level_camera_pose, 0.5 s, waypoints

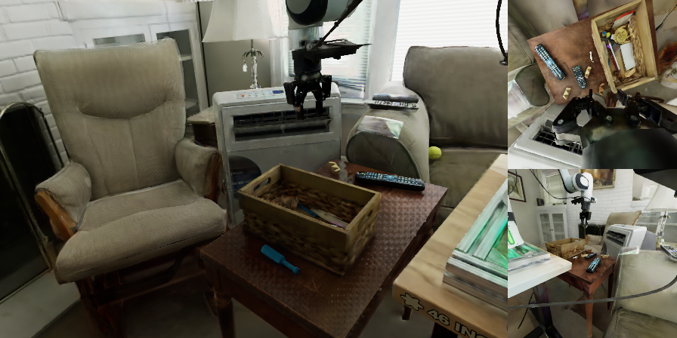R 135 264 843, 5 99 -10, -87 0 -50, 57. Camera 531, -3 44 90, 100 7 0
R534566461505599490413500450057

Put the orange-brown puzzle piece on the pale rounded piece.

R520604477506599489411500454052
